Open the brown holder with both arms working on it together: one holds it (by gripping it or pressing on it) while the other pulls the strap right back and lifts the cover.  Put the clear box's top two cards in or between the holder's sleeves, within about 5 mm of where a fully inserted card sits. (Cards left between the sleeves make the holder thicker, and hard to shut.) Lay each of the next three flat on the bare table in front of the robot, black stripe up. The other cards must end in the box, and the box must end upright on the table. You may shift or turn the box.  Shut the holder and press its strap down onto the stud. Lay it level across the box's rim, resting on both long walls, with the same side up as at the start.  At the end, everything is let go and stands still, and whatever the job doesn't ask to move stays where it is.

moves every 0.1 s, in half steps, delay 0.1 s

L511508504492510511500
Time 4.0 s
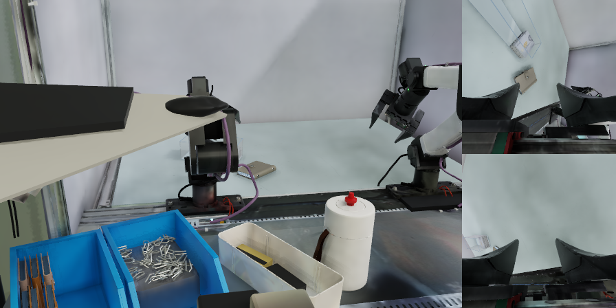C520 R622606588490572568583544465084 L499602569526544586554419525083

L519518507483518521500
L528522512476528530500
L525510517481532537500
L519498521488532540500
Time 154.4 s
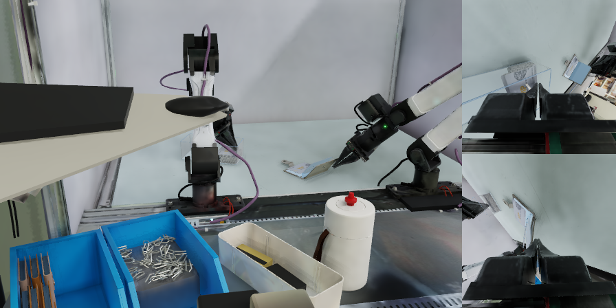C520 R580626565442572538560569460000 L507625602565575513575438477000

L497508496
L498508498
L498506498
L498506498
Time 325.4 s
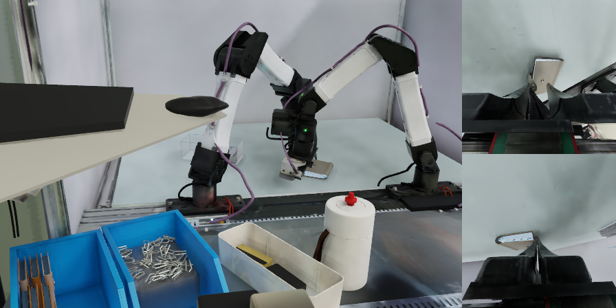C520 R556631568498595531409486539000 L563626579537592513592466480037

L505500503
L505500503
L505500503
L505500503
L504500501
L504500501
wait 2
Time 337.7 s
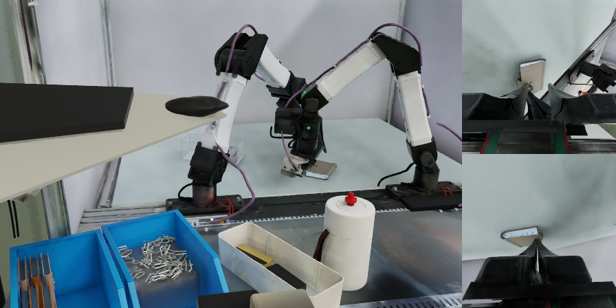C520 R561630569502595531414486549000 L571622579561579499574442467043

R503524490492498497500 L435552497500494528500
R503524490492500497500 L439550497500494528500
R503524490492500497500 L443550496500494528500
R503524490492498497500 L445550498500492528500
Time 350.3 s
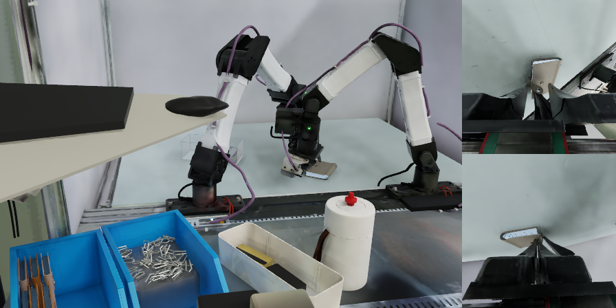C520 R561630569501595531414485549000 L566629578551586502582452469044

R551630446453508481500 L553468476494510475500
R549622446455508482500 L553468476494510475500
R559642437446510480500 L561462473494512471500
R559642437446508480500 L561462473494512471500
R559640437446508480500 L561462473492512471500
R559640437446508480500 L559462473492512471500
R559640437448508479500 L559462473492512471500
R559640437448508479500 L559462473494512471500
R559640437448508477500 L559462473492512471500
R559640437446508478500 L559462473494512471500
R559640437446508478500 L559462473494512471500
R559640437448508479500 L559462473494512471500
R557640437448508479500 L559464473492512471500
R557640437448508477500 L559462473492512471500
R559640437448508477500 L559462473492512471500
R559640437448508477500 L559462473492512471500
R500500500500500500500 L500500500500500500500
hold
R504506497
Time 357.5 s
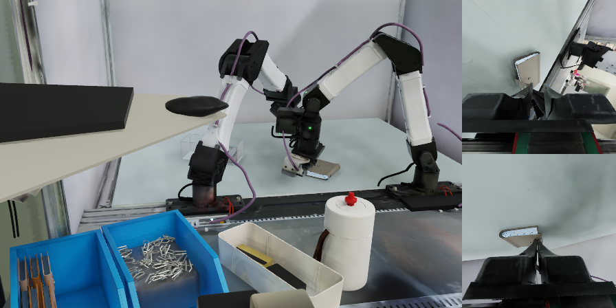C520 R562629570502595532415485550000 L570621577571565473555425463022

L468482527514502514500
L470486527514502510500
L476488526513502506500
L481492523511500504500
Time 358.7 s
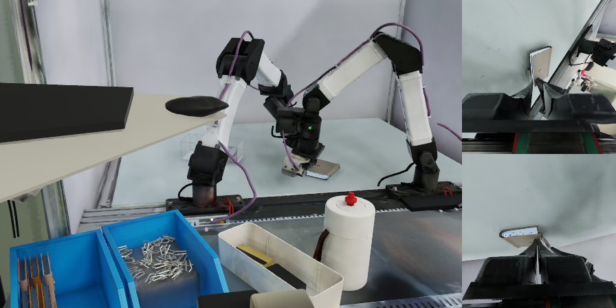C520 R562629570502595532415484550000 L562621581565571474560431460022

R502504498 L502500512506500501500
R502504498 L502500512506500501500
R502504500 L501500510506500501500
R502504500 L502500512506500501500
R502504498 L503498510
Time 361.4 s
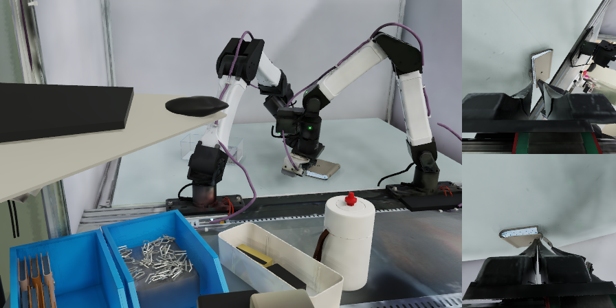C520 R562629570501595532415484550000 L563622583566572477559432458022

R508528489491500495500 L518512473494500499500
R508528489491500495500 L513510478
R508528489491502495500 L509508480
R508528489491502495500 L510504482
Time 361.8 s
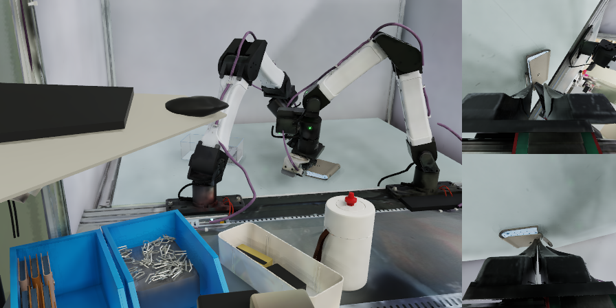C520 R562629570501595532415484550000 L566623581566571475559431458022

R508528489491500495500 L512502482
R508528489491500495500 L511502480
R508528489491500495500 L508500485
R508528489491500495500 L503500490
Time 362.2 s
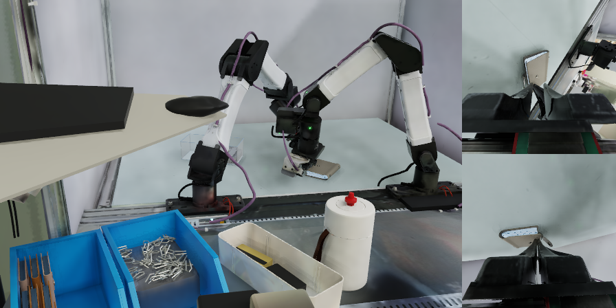C520 R562629570501595532415484550000 L568623579566571475559431458022

R508528489491500495500 L499498492
R508528489491502495500 L497498492
R508528489491500495500 L497498492
R508528489491500495500 L497498492
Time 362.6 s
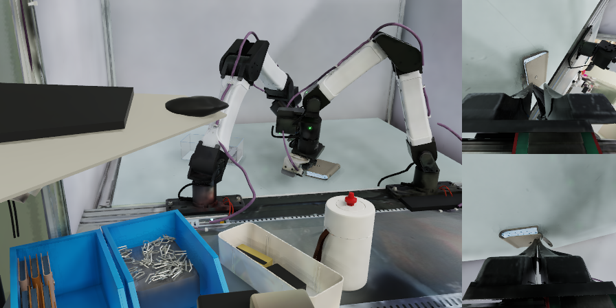C520 R562629570501595532415484550000 L568623579566571475559430459022

R508528489491500495500 L497496494
R508528489491500495500 L500492498
R508528489491500495500 L502490500
R508528489491502495500 L502492500
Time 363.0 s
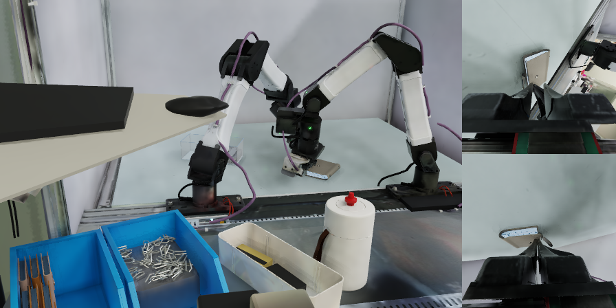C520 R562629570501595532415484550000 L568624578566571474559430460022

R508528489491500495500 L500496500
R508528489491500495500
R508528489491500495500
R508528489491500495500
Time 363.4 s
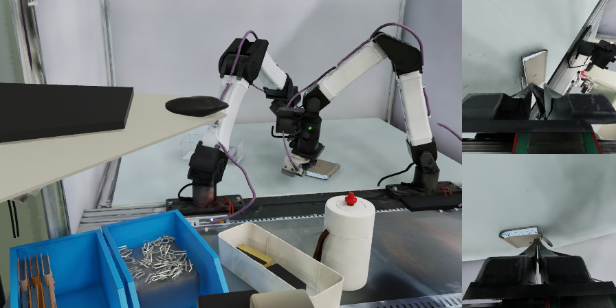C520 R562629570501595532415484550000 L568623578566570475559430459022

R508528489491502495500 L494488503
R508528489491500495500 L489472510500504502500
R508528489491500495500 L469472525
R508528489491500495500 L452470543
R508528489491500495500 L437490554
R508528489491500495500 L427512555
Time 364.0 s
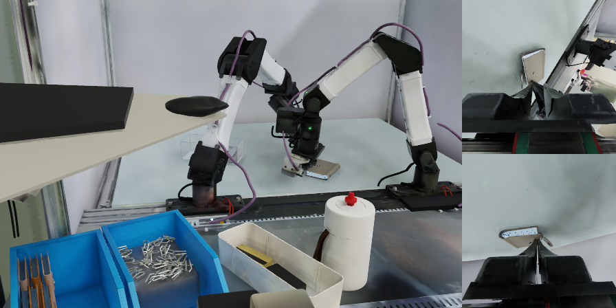C520 R562629570501595532415484550000 L565618581567570475558430458022

R508528489491500495500 L441544537494504503500
R508526489491500495500 L459568520492506503500
R508528489491500495500 L480572501492506503500
R508528489491500495500 L495566493494506503500
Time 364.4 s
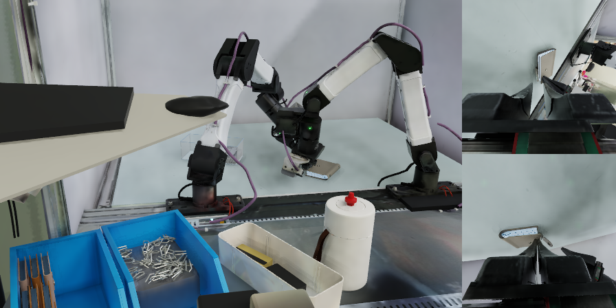C520 R562629570501595532415484550000 L557621588567570477558430458022

R508528489491500495500 L512552484496504503500
R508528489491500495500 L521544481
R508528489491500495500 L529538476
R508528489491500495500 L530530473
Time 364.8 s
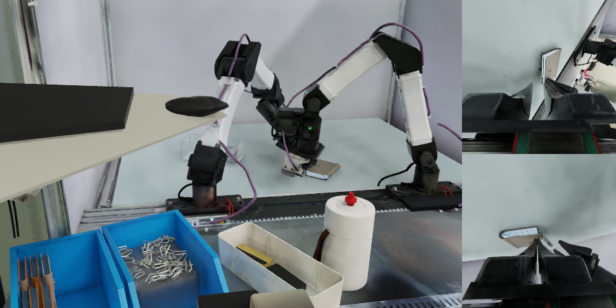C520 R562629570501595532415484550000 L558625586567570476558430457022

R508528489491500495500 L524522482
R508528489491500495500 L517516489
R508526489491500495500 L513512494
R508528489491500495500 L513512492
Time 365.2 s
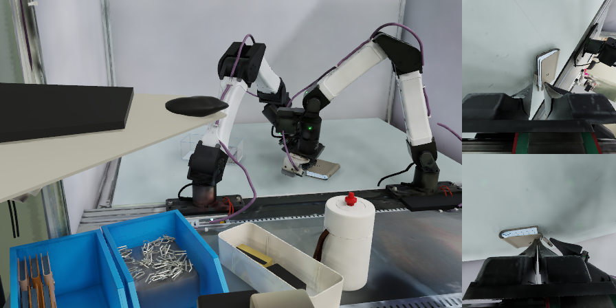C520 R562629570501595532415484550000 L562628582566570474557430458022

R508528489491500495500 L511508492
R508526489491500495500 L511506492
R508526489491500495500 L511504492
R508528489491500495500 L508502497
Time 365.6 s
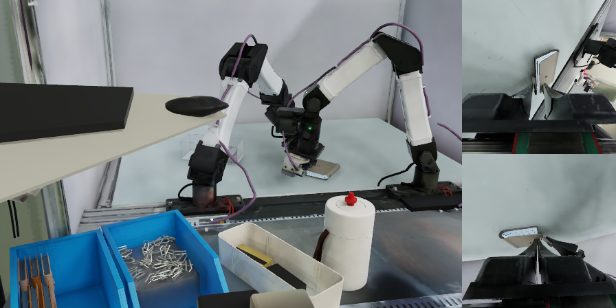C520 R562629570501595532415484550000 L564629581566570473558430459022

R508528489491500495500 L504500499
R508526489491500495500
R508526489491500495500
R508526489491500495500
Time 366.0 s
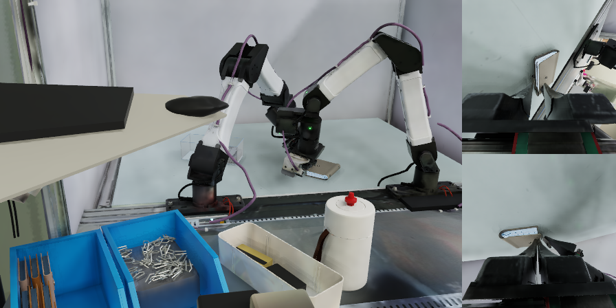C520 R562629570501595532415484550000 L565629580566570473558430459022

R508528489491500495500
R508528489491500495500
R508526489491502495500
R508526489491502495500
R508526489489500496500
R508526489489500496500
R508528489489500496500 L498502502
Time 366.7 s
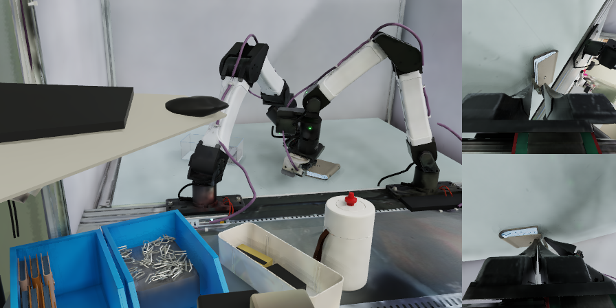C520 R562629570501595532415484550000 L565628580566570474558430459022

R508528489489500496500 L498504502
R508526489491500495500 L498504502
R508526489491500495500 L502500500503500506512
R508528489489500496500 L504496497508500511512
R508526489489500496500 L509494495510500515518
R508526489489500496500 L511492494513500518511
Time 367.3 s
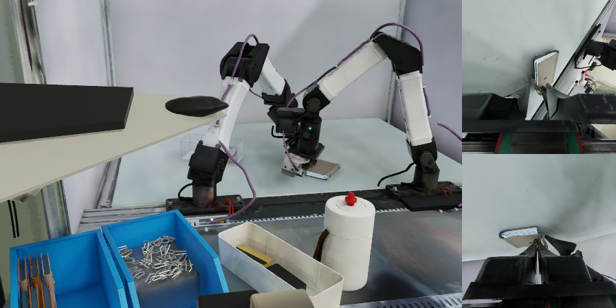C520 R562629570501595532415484550000 L566629580564573475560432457035

R508526489489500496500 L508492497511500517508
R508526489489500496500 L504498499508498515500
R508528489489500496500 L502500502508498513500
R508526489489500496500 L502498502505498509500
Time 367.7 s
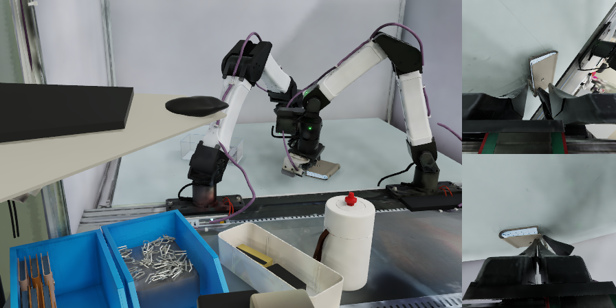C520 R562629570501595532415484550000 L567629578559578478564439453044

R508528489489500496500 L504496501505498507500
R508528489489500496500 L504494501
R508526489489500496500 L504494499
R508526489489500496500 L504494499
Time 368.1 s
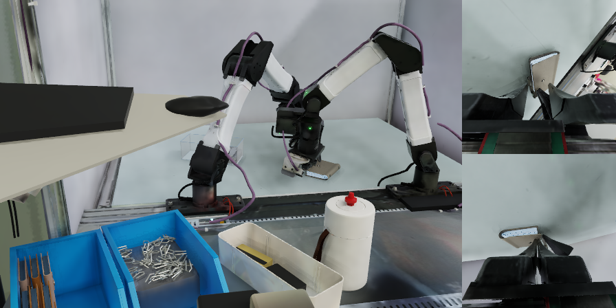C520 R562629570501595532415484550000 L568629578556581480566442452044

R508526489491500495500 L504494499
R508526489489500496500 L504492499
R508526489489500496500 L504492499
R508526489489500496500 L504492499
R508528489489500496500 L504492501
R508528489491500495500 L504492501
R508528489489500496500 L504494499
R508526489489500496500 L504494501
R508526489489500496500 L504494501
R508526489489500496500 L504494501
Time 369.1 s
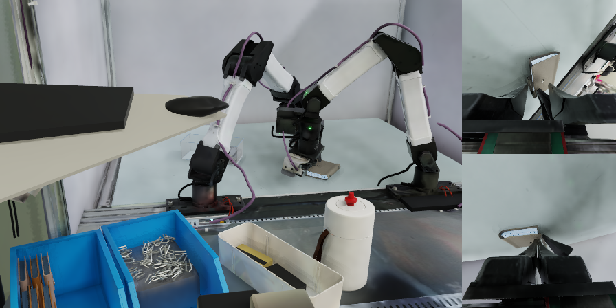C520 R562629570501595532415484550000 L568629578555581481567443452044

R508526489489500496500 L504494499
R508526489491500495500 L502496500
R508528489491500495500
R508526489489500496500
